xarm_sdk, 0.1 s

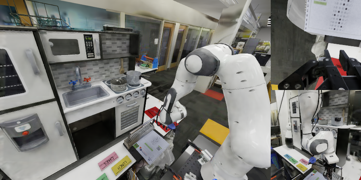R 404 -136 181, 1 -13 -99, 98 18 -1, 23. Camera 79 524 907, 66 -58 -48, -63 -77 6
arm.set_servo_cartesian([404.2, -135.8, 180.9, -179.2, 7.6, 100.2])
arm.set_gripper_position(226)

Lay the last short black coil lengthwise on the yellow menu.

arm.set_servo_cartesian([424.7, -186.2, 188.8, -180.8, 7.4, 100.9])
arm.set_gripper_position(229)
